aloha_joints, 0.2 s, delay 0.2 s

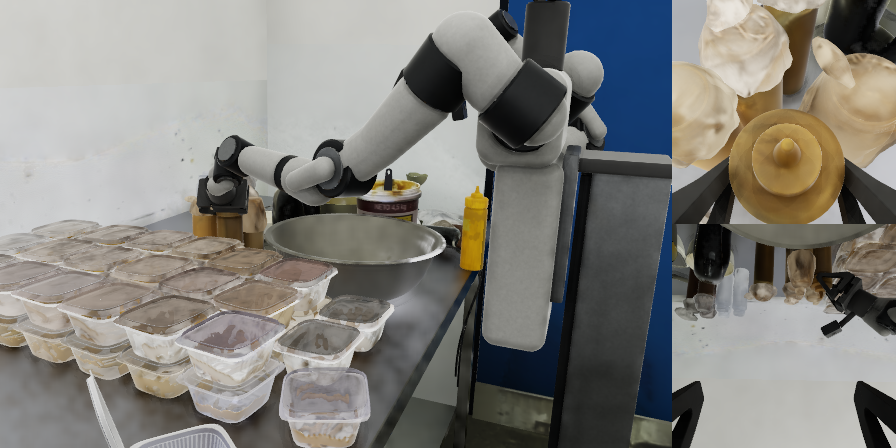R joints 49 77 126 -136 15 -68 -80, 283 -256 418, 79 -2 -62, 0 100 -2, 89. L joints -36 -20 -15 -55 -23 31 -51, 635 -156 167, 31 -72 -62, -92 -40 1, 56. Camera -99 957 486, 38 -89 -25, -92 -40 2
[-0.634, -0.351, -0.264, -0.958, -0.409, 0.549, -0.899, 0.62, 0.847, 1.337, 2.208, -2.381, 0.259, -1.188, -1.394, 0.99]

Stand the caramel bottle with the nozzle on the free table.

[-0.629, -0.350, -0.264, -0.968, -0.409, 0.546, -0.896, 0.16, 0.847, 1.337, 2.208, -2.381, 0.259, -1.188, -1.394, 0.99]
